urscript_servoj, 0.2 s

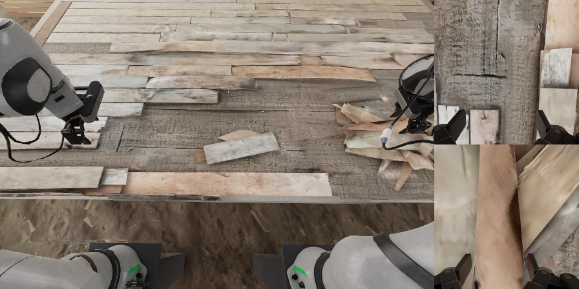R joints -26 35 -13 -105 6 142 -133, 512 -723 43, 1 -7 -100, 100 3 0, 75. L joints -8 -11 23 -149 10 138 95, 404 418 142, -4 3 -100, -100 -4 3, 90. Camera 72 4 706, 46 0 -89, 1 -100 0
servoj([-0.4545, 0.6058, -0.2281, -1.8367, 0.0993, 2.4802, -2.3240]) # right
rq_move(40) # right
servoj([-0.1432, -0.1851, 0.4094, -2.6068, 0.1796, 2.4085, 1.6505]) # left
rq_move(0) # left

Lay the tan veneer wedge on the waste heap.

servoj([-0.4544, 0.6115, -0.2298, -1.8237, 0.1026, 2.4623, -2.3290]) # right
rq_move(1) # right
